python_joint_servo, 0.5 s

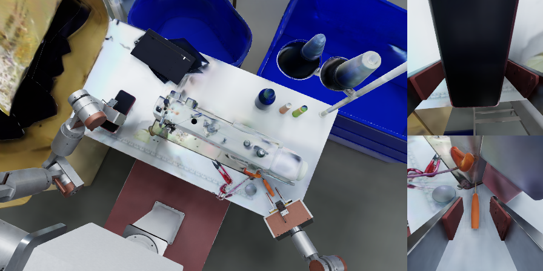R joints 99 -27 -120 -105 88 32 -50, 374 -361 56, 54 58 -61, 80 -57 17, 35. L joints -99 -93 117 -120 -1 126 -23, 396 339 43, 4 -1 -100, -8 -100 1, 77. Camera 339 -88 1141, 12 6 -99, 42 -91 0
right.servo_j([1.721, -0.480, -2.096, -1.837, 1.532, 0.563, -0.870])
right.gripper.move(0.035)
left.servo_j([-1.720, -1.627, 2.038, -2.089, -0.016, 2.202, -0.394])
left.gripper.move(0.077)

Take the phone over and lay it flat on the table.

right.servo_j([1.723, -0.482, -2.097, -1.838, 1.536, 0.565, -0.873])
right.gripper.move(0.034)
left.servo_j([-1.651, -1.631, 2.038, -2.070, 0.050, 2.106, -0.444])
left.gripper.move(0.084)
